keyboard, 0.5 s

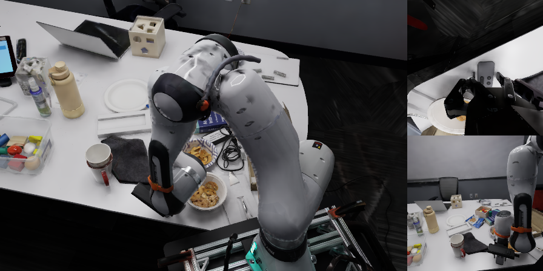R -109 1149 669, 1 100 2, -80 0 61, 64. Camera 1159, 1 76 66, 100 -1 0

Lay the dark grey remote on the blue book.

> a1 w1 x40
